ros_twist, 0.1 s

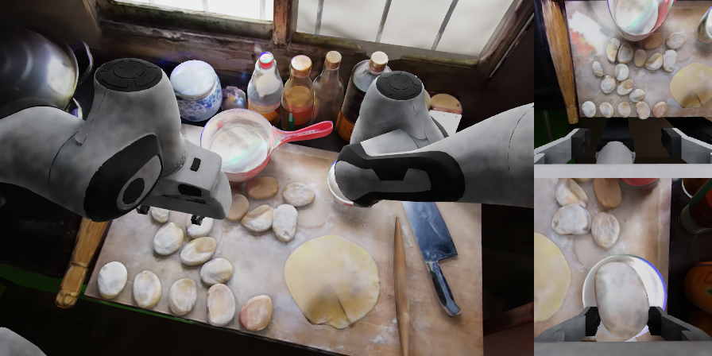R 530 -87 91, -2 0 -100, 100 2 -2, 48. L 306 228 253, -17 -1 -99, 0 -100 1, 76. Camera 85 23 889, 44 9 -89, 20 -98 0

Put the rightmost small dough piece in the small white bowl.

right_twist: {linear: {x: 0.008, y: -0.001, z: -0.035}, angular: {x: 0.00, y: 0.00, z: 0.00}}
right_gripper: {position: 0.048}
left_twist: {linear: {x: 0.000, y: 0.000, z: 0.000}, angular: {x: 0.00, y: 0.00, z: 0.00}}
left_gripper: {position: 0.078}
